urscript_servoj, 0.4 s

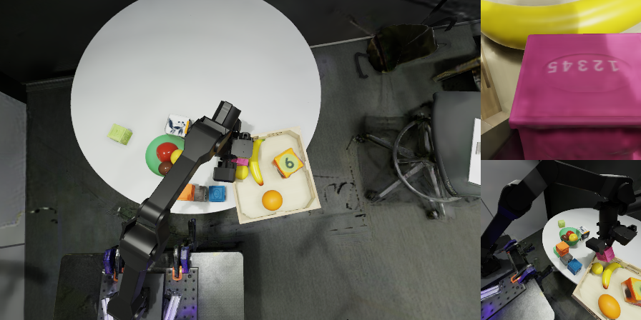R joints -29 140 127 -66 15 67, 437 -287 140, 5 -31 -95, -99 11 -8, 44. Camera 262 -305 870, 21 0 -98, 0 -100 0
servoj([-0.4991, 2.4440, 2.2213, -1.1488, 0.2545, 1.1691])
rq_move(125)

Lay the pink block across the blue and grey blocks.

servoj([-0.6578, 2.2571, 1.9356, -1.3639, -0.1882, 0.9814])
rq_move(255)
